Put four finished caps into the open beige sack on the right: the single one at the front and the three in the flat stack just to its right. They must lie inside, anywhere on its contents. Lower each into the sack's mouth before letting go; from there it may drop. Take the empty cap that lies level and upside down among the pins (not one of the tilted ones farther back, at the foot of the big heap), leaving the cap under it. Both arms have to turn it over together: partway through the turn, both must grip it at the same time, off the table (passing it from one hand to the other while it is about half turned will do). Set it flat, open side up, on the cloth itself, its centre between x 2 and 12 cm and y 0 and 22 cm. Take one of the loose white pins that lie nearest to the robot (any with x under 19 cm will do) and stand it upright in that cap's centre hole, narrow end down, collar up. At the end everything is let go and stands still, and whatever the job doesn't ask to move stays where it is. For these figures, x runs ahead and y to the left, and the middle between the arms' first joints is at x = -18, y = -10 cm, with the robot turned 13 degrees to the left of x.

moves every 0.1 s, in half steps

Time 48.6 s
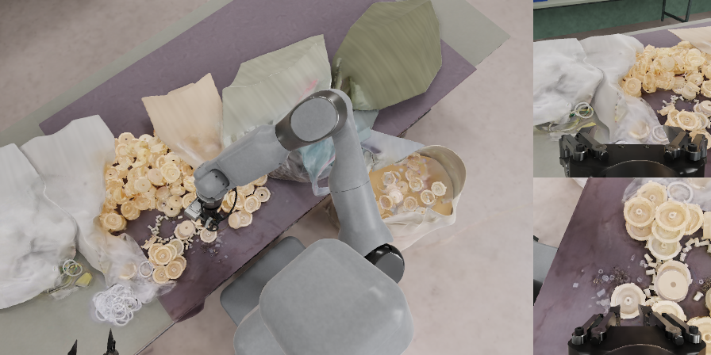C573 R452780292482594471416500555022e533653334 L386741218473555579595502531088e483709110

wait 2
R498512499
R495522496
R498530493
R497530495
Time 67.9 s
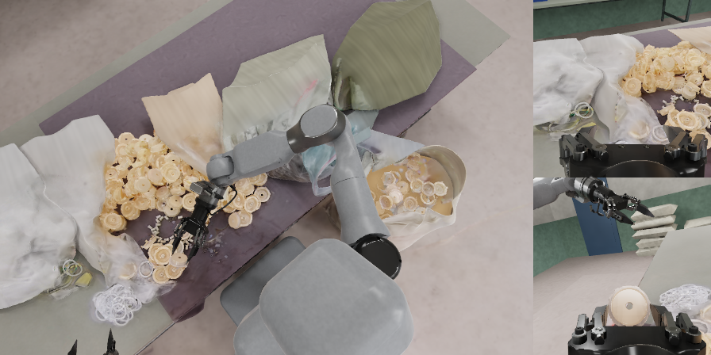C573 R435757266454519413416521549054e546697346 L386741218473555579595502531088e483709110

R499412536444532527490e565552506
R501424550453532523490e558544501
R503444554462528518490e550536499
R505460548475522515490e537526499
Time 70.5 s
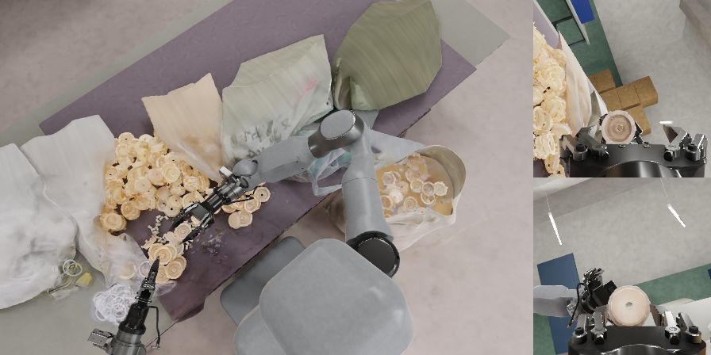C573 R435740279433479429426526562054e559706347 L428736268528496596526404488088e445711119

L527520527497504451500e454488522
L521524522493504458500e458488520
L516522518494504464500e465488518
L511520514493502471500e472490516
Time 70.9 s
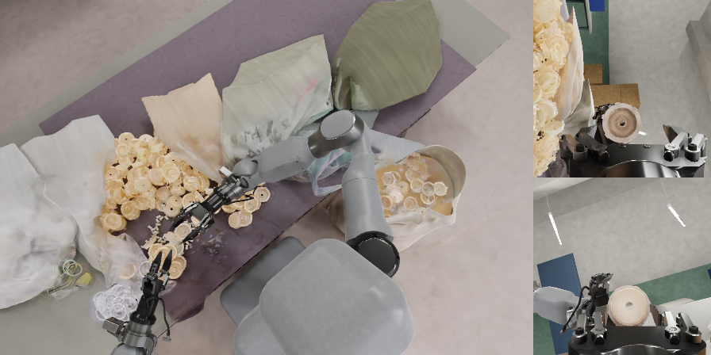C573 R435740279433479429426526562054e559706347 L432739273528491596496400491088e438709123

L508520509494502479500e481492510
L506512505496500489500e489496507
L502506501e496498502
hold
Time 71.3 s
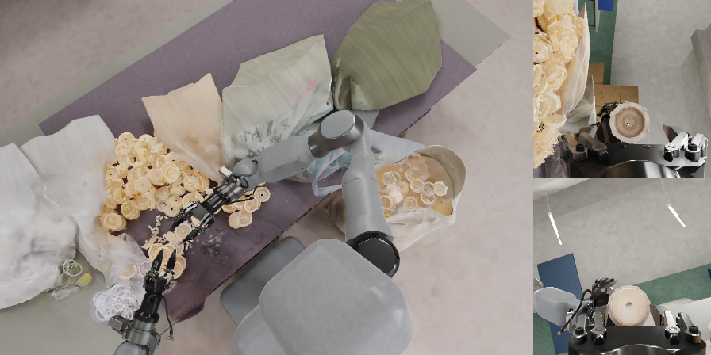C573 R435740279433479429426526562054e559706347 L433742274527491596489401494088e435708124

hold
hold
hold
L504498508500500500490
L507496516500500500490
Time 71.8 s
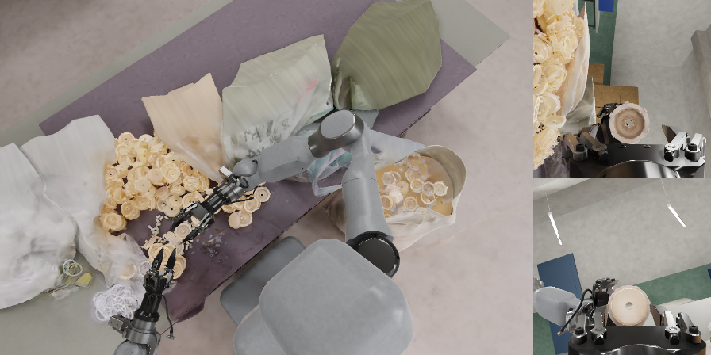C573 R435740279433479429426526562054e559706347 L433741275527491596489401494083e434707125

L510496519500502500493e457466524
L509498518e453460529
L508504509
L505502507
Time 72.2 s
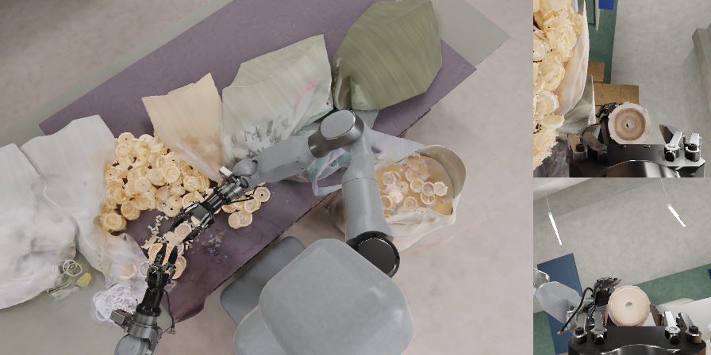C573 R435740279433479429426526562054e559706347 L434741278528491596489401494079e427702129

L502498510
L505498509e474476520
L505500509e472474521
L506502508
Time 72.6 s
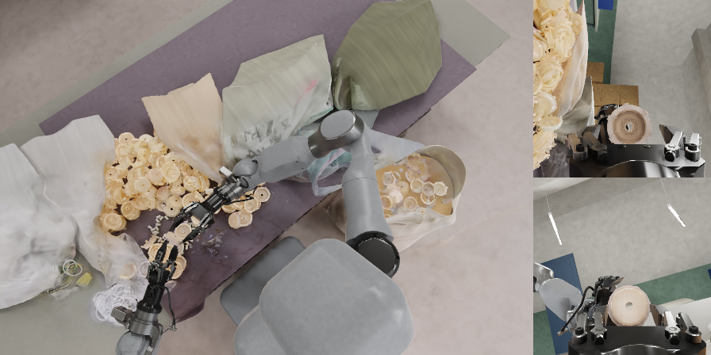C573 R435740279433479429426526562054e559706347 L435741280528491596489401494079e423698132

L504500508
L502498507
L503500503500500500470
L500500500501500498470
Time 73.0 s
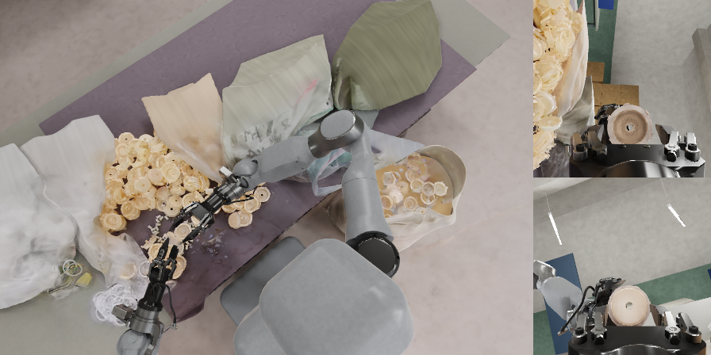C573 R435740279433479429426526562054e559706347 L435741281528491596489401494063e421697134

L500500500501500498479
L500500500500500500491
L500498500500500500491
L500498500500500500491
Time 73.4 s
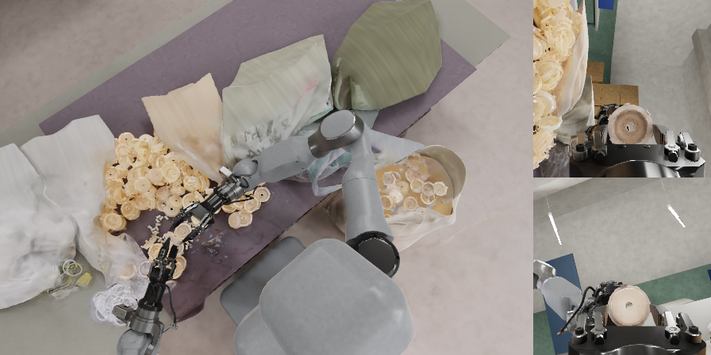C573 R435740280433478429426526562054e559706347 L435741281528491596488401494058e421696134

hold
hold
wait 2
R500502500498500499516
R500502500498500499516
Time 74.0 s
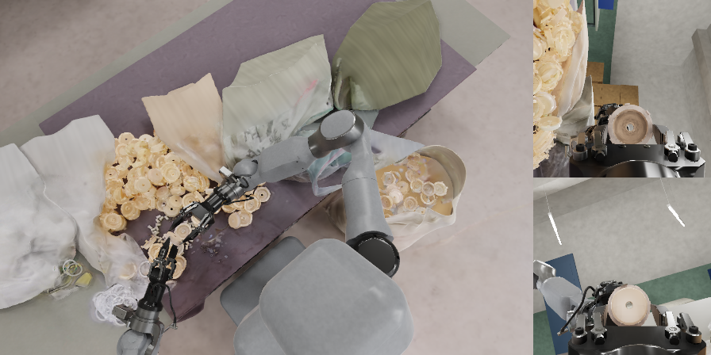C573 R435740279433479429426526562061e559706347 L435741281528491596488401494058e421697134

R500500500500500500513
hold
hold
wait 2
R507500511 L498502490
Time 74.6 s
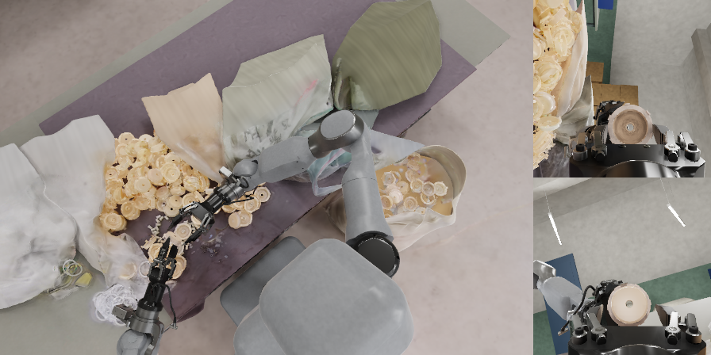C573 R435740280433478429426526562069e560706347 L435740280528491596488401494058e422697133

R514500517 L496502483
R517502524 L491504480500500503490
R515502523e506482502 L489506478
R513506521503498500460e500478503 L493518484496506515490
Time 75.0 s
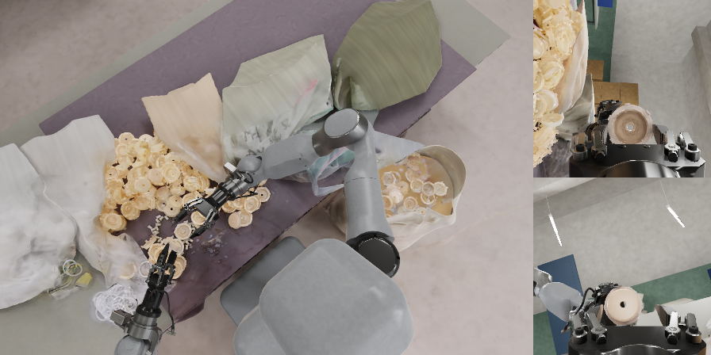C573 R438740284433479429426526562064e562704347 L435742276530492595491401494057e427701129

R513508521507496498460 L500526490494514526490e483480512
R506514518513494497460 L501526493494516529490e474472520
R502520517518492497475 L504530493494516529490
R497526523521492496486 L502528491496516527490
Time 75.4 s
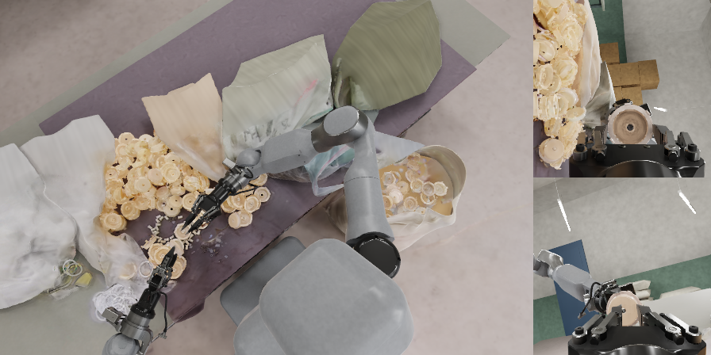C573 R441743284438486423422523558017e560701348 L436747274542503591511401498057e424697131

R495528532521492496495 L501526493494516526490
R495530532521492496500 L501526496494514529490
R493528533521494496500 L501526496494514529490
R496530533523494498500 L502524494496516527490
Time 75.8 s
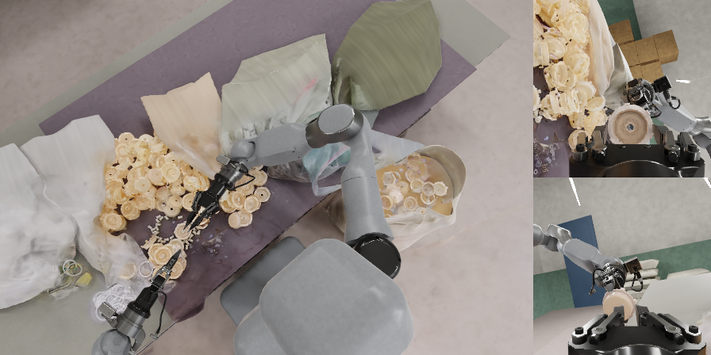C573 R441749286444498417418518554014e556698348 L438753273550516585530405500057e422696133

R495526535524494499500e477472499 L502524494496516527490e485484516
R493524533523492498500e476472498 L502524494496516527490
R496526530521492496500 L502526494494516529490
R495530532522494495500 L502526494494516529490
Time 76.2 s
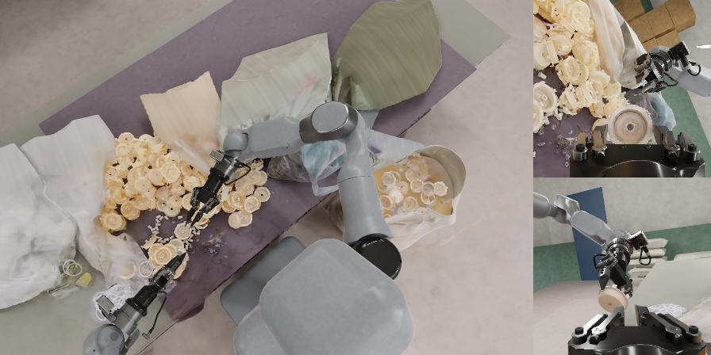C573 R440754291450512414415511551014e551693348 L438759271555530578549413499057e420694135

R496528530522492495500 L504524495496516527490
R498526509521488496500 L507522495496518527490
R494526508520490498500 L505522494496518527490
R495526503518490497500 L505522494497516529490
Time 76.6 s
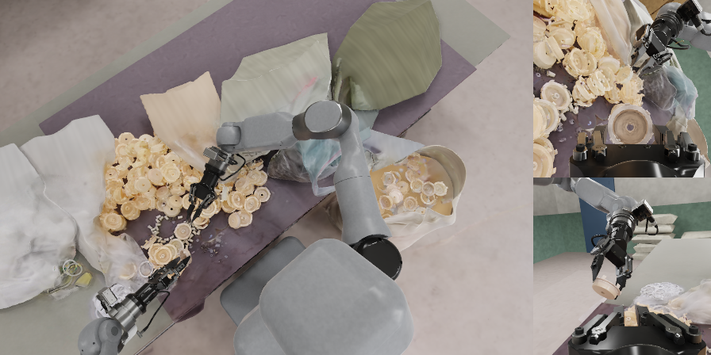C573 R440759293457526413411506546014e546690347 L439765269557545569566425494057e417692138

R496526502518490497500 L507524495496516527490
R494524498518490497500 L508522496496518527490
R493524496518490497500 L507522495494518529490
R489522494517492496500 L508522494496516527490
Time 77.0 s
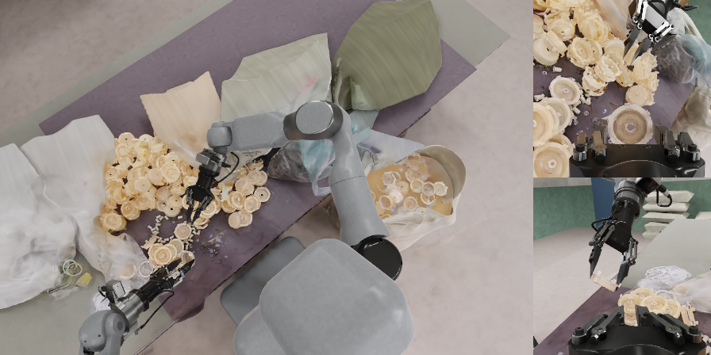C573 R439765292464538414408503540014e540687345 L440770267554559560579440488057e416691140

R491524495517492496500 L508522494496516527490
R492524494517490498500 L508524494496518527490
R491524495517490498500 L508522496496518527490
R491524495517492496500 L507524495496518527490
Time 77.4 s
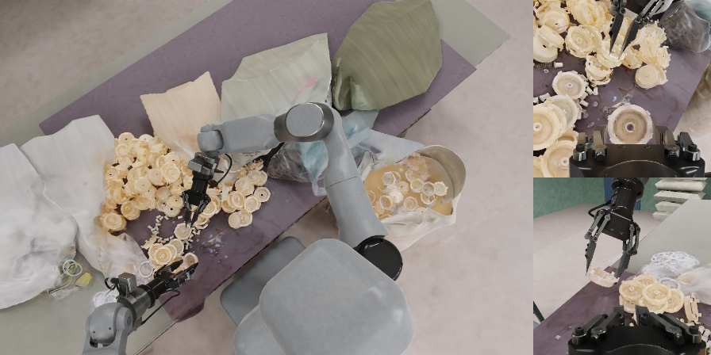C573 R437770290471548417406501534014e534684343 L441776266547571552588456480057e413688143

R491524495517492496500 L508522494496518527490
R492524494517490498500 L508522494496518527490
R491524495517492498500e476496491 L509522495496518527490
R491522495517492496500e479496491 L508524494494518529490
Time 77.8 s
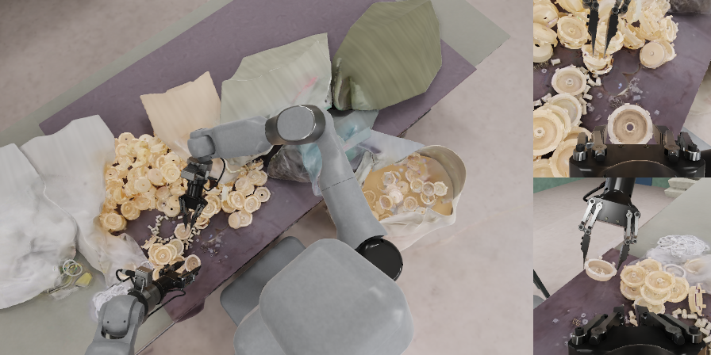C573 R436776289478559422404500528014e529682341 L442781264537582544592474471057e410685148

R491520492515490497500 L509524492496518527490
R492522491517490498500 L512524492496518527490
R491522495517492498500 L512528489494516526490e477446556
R492522494515492497500 L513526490494518526490e477436566
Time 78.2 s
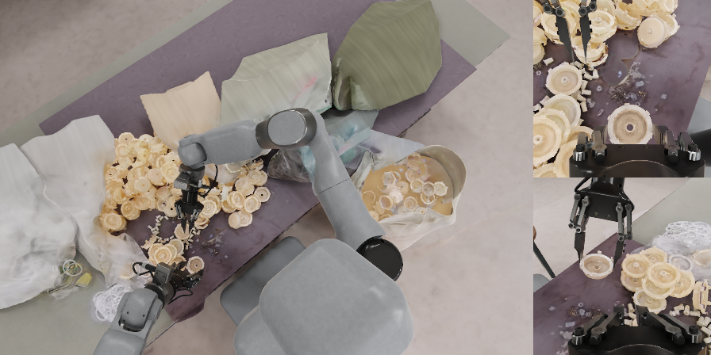C573 R435780288484568428402499521014e523681338 L443787263524590537591492460057e406678156

R492522494515492497500 L507524488493516525490
R494514498511494499500e491510498 L509514492496512515490
R496512499510494498500e496516499 L508514494496506507490e493460543
R494514495510496498500 L501516498499504507490e494454549
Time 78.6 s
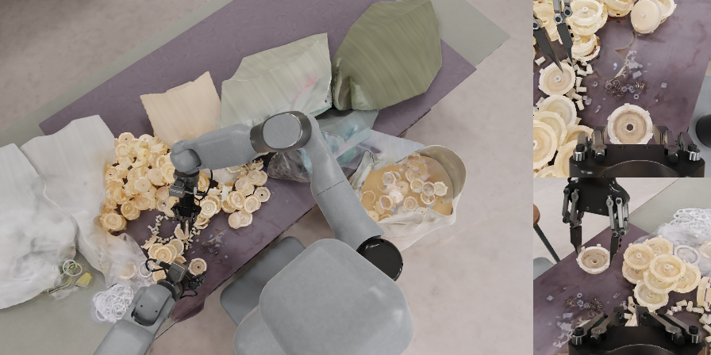C573 R434784287489574434401499516014e520681337 L444790262517593534589501454057e404671166

R492514494510494498500 L501516496499506507490
R495512493508494499500 L501514496
R496512499508496499500e494512498 L501512498e498468540
R496512499508496499500e497516500 L500510500e500458547
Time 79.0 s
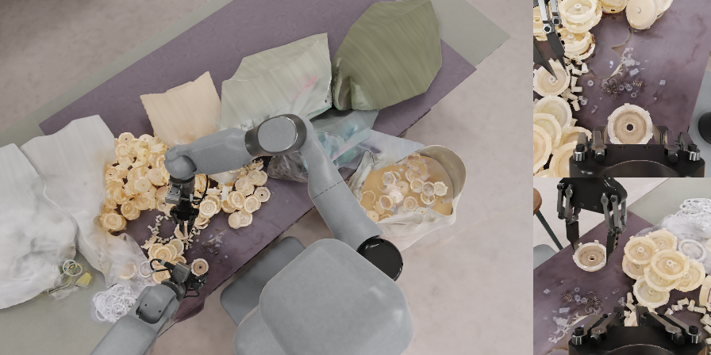C573 R433787286492579439401499512014e517682335 L445792262516593534588502453057e403665173

R495508493506496499500 L494510498
R498506496 L496508499
R497506497504498498500 L498506499e502476533
R496508499507496498500e497518500 L497506500e504470539
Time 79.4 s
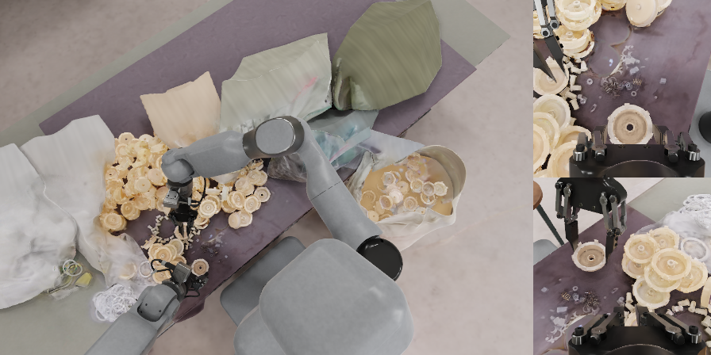C573 R432788286494581442401500510014e516683335 L445794262516593533588502452057e403661178

R497508497507496498500e499520502 L494508498
R495506493503498500500 L496508499
R497508497506496499500 L497508500
R498508496506496499500 L499508502e503486528
